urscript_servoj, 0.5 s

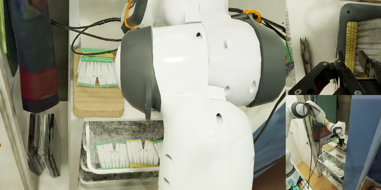R joints 14 33 -22 -107 16 138 69, 635 -80 88, -1 -1 -100, 100 8 -1, 33. Camera -10 184 885, 55 -22 -81, -9 -98 20
servoj([0.2401, 0.5699, -0.3926, -1.8626, 0.2722, 2.4004, 1.2108])
rq_move(159)

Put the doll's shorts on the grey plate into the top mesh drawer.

servoj([0.2168, 0.6281, -0.3654, -1.8362, 0.3020, 2.4317, 1.1951])
rq_move(160)
